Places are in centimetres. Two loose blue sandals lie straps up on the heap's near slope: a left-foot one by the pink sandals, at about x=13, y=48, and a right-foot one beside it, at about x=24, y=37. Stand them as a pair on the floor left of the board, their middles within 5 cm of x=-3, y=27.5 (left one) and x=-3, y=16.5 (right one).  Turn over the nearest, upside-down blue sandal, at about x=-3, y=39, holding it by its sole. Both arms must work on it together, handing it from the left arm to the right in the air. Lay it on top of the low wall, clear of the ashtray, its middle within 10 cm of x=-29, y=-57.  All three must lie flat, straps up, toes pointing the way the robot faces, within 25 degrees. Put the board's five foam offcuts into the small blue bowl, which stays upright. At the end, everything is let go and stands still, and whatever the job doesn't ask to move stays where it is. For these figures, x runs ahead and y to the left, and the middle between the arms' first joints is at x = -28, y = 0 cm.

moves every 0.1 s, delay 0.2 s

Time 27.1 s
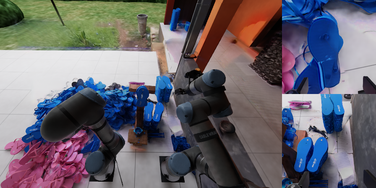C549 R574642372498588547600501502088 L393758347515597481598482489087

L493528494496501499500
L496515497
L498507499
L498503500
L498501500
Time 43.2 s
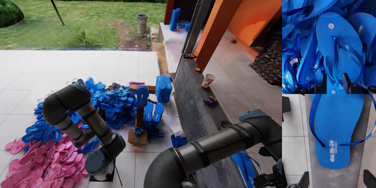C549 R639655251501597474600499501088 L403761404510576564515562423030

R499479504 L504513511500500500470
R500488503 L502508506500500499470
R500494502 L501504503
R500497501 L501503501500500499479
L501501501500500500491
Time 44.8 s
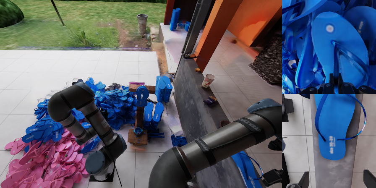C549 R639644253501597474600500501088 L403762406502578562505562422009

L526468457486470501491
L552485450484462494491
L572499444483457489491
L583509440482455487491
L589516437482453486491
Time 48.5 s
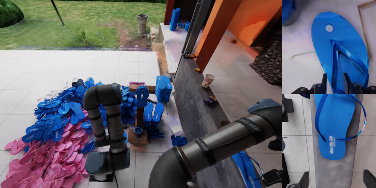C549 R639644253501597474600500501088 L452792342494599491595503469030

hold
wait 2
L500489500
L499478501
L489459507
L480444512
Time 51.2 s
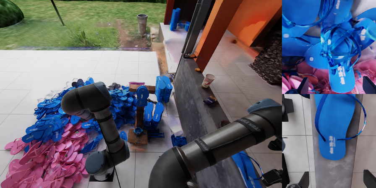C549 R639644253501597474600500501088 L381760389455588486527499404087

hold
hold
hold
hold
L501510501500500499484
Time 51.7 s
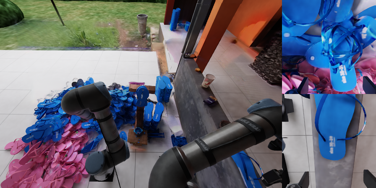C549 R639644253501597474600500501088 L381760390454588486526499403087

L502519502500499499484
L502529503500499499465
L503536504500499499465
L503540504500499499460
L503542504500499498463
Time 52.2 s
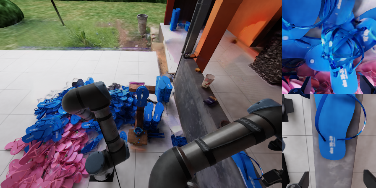C549 R639644253501597474600500501088 L381764390455588486526498404075

L499542502500500499466
L497541500500500499478
L494537498500500499483
L492532496500500499493
L493523497500500499468
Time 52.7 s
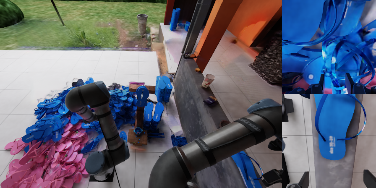C549 R639644253501597474600500501088 L381777391456589486527498404032

L495515497500500500470
L497508498500500500470
L499504499500500500470
L499502499500500500478
L499501499500500500490
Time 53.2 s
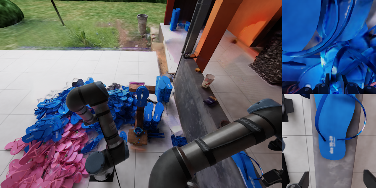C549 R639644253501597474600500501088 L379783390456589486526498404016

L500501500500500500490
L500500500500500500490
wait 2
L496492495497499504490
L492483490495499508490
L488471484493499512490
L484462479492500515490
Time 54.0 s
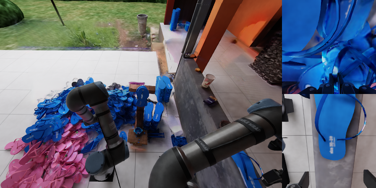C549 R639644253501597474600500501088 L379783390455588486526498404010

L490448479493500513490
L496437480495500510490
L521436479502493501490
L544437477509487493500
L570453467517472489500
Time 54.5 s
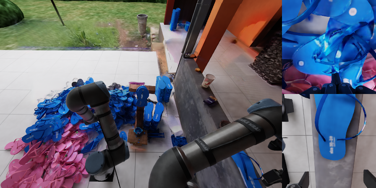C549 R639644253501597474600500501088 L375769384444580479528494404000

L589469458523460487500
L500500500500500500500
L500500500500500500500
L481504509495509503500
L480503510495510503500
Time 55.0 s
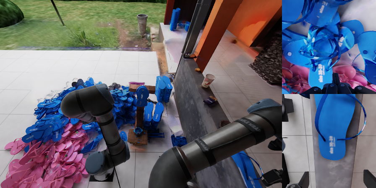C549 R639644253501597474600500501088 L391758376456588480548504413000

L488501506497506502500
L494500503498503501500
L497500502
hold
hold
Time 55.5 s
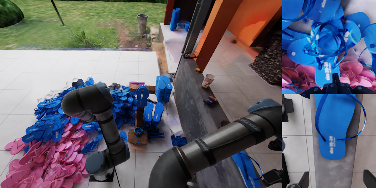C549 R639644253501597474600500501088 L386759379453586480541501409000

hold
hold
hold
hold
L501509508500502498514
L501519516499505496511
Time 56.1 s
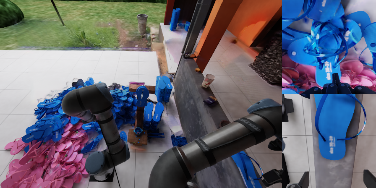C549 R639644253501597474600500501088 L386759379452585479541501409000

L501534528498508493528
L500545537496511491528
L498547531497509492523
L495546523497508493517
L492543511498505496511
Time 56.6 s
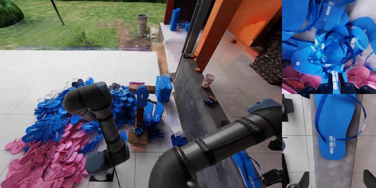C549 R639644253501597474600500501088 L386766384455587480536497407016

L489541502499503498500
L488536497
L488532495
L491523495500500500470
L494515497500500500470
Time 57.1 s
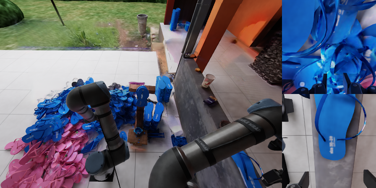C549 R639644253501597474600499501088 L384779388458589481531494405029

L496509498500500500470
L498504499
L499502500500500500479
L499501500500500500489
L499501500500500500489
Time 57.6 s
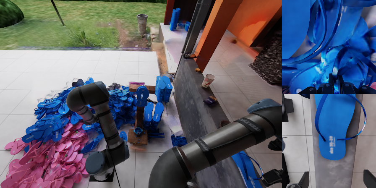C549 R639644253501597474600499501088 L382783387458589481531494405011

L500501500500500500489
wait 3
L495495496499500501490
L489490493498500503490
L483484489497500504490
L478479485496500506490
L476476484496500507490
L476474484496500507490
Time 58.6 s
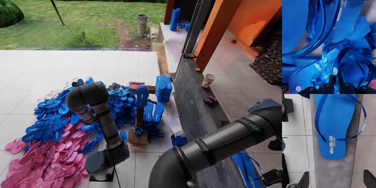C549 R639644253501597474600499501088 L379782385456587479531493405010

L478469484496501507490
L479464484496501507490
L496453488497500505490
L512443491498500503490
L540443489503493499490
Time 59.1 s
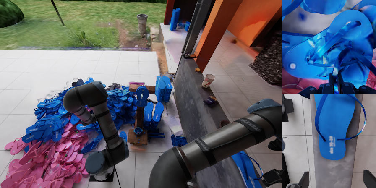C549 R639644253501597474600499501088 L373774381450584476531491405010

L564447486508487496490
L582462474516473494490
L594476464522460492490
L597492455526451491490
L596505449528445490490
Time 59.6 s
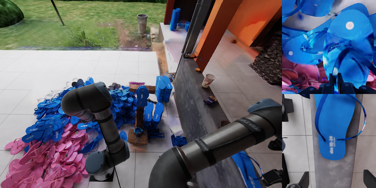C549 R639644253501597474600499501088 L388758376456586476544497410010

L588522444528444490490
L580536441527444490490
L566548441526448491490
L555556442524452491490
L542551451519462493490
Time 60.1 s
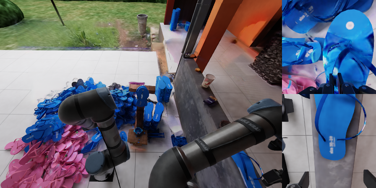C549 R639644253501597474600499501088 L414764359478596484586511450010

L532542460515470494490
L521527473510480496490
L513515483506488498490
L507508491503494499490
L504503495501497500490
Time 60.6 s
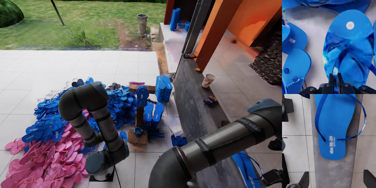C549 R639644253501597474600500501088 L423777347488599494598511482010

L502501498
hold
hold
hold
hold
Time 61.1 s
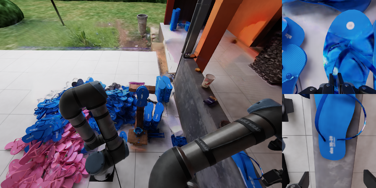C549 R639644253501597474600500501088 L425779345489599496598511486010

hold
hold
hold
hold
L498514497500499501490
L497528494499497502490
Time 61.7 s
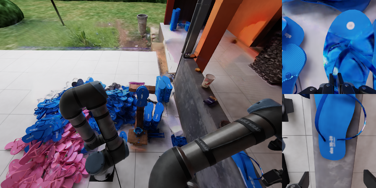C549 R639644253501597474600500501088 L425778345489599495598511486010

L497539491498496503490
L496546490498495504490
L497542491498496503490
L498537493499498502490
L499526496499499501520
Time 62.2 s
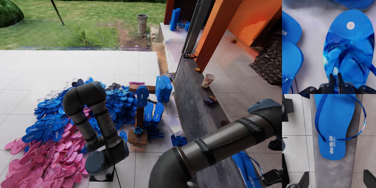C549 R639644253501597474600500501088 L424786344487599494599513488010

L500517498499499501520
L500510499500499500520
L500505499500500500520
L500503500500500500517
hold
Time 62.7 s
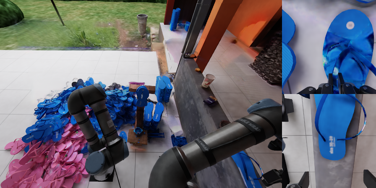C549 R639644253501597474600500501088 L423794342485599492598514490020

hold
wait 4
L501487500
L501474500
L502449501500504499500
L504427502500508498500
